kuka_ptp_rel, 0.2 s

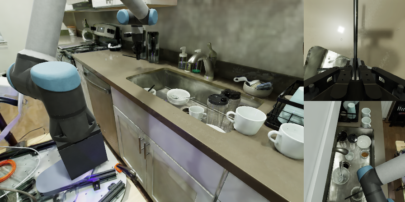R joints -156 -60 88 -118 -90 271, 549 389 113, 0 1 -100, 92 39 1, 6. Camera -41 -499 362, 54 68 -50, 78 -63 0

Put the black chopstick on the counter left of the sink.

PTP_REL {A1 2.31, A2 2.17, A3 -1.12, A4 -1.30, A5 -0.04, A6 8.32}
GRIP(0.1)
